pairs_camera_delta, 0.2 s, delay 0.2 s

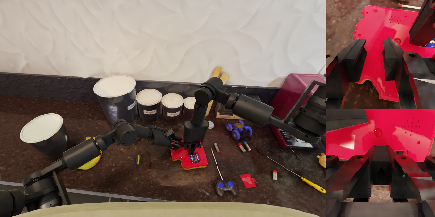R 132 204 747, 0 72 69, 99 -10 11, 0. L 88 171 788, 73 30 61, 32 65 -70, 22. Base. Camera 710, 0 -73 -68

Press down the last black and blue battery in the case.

R: position x=+0 y=+9 z=-5 rotation rx=-0.3 ry=+0.0 rz=-0.2 | L: position x=-1 y=-1 z=-2 rotation rx=-0.2 ry=-0.7 rz=+1.1 grip=-1 | base forward=+0 left=+0 turn_left=+0.0
